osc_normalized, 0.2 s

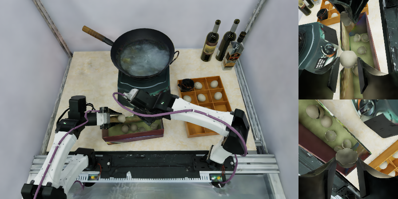R 189 7 178, 40 31 -86, 78 -61 14, 40. L 171 142 188, 16 -95 -26, -95 -8 -30, 38. Camera -154 -25 959, 48 3 -88, 0 -100 -4

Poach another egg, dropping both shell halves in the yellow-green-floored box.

[-0.013, 0.001, -0.010, -0.004, 0.011, -0.006, 0.34, -0.016, 0.003, -0.019, 0.000, 0.000, 0.000, 0.37]
